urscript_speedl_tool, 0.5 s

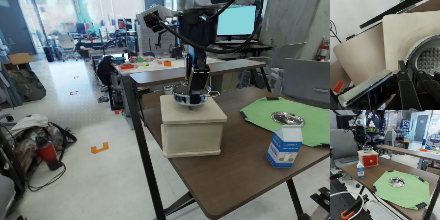R 62 149 349, 0 100 -1, -1 1 100, 8. Camera 300, -1 46 89, 100 2 0

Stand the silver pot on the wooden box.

speedl(in_tool([0.000, -0.002, 0.014, 0.00, 0.00, 0.00]), a=5)
rq_move(254)
